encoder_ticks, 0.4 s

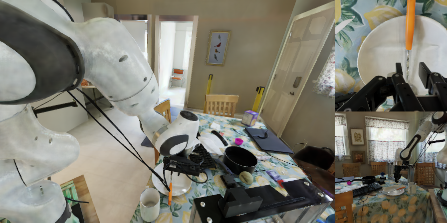R joints -83 20 65 -142 -16 151 -47, 468 -95 112, 6 16 -99, -67 73 7, 31. Camera 101 -419 650, 61 68 -40, 76 -65 5
1103,2272,2787,427,1863,3764,1519,31

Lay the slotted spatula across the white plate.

1043,2216,2870,458,1920,3682,1479,30
